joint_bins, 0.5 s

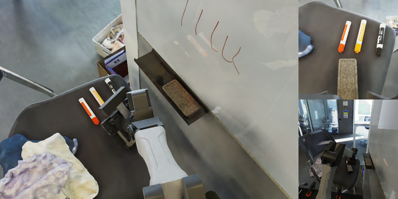R joints -21 117 79 -16 -24 -28, 466 -127 42, 65 18 -74, 26 -96 -1, 73. Camera 150 1 829, 40 -28 -87, -57 -82 0

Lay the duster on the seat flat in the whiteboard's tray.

127 136 119 143 126 125 252
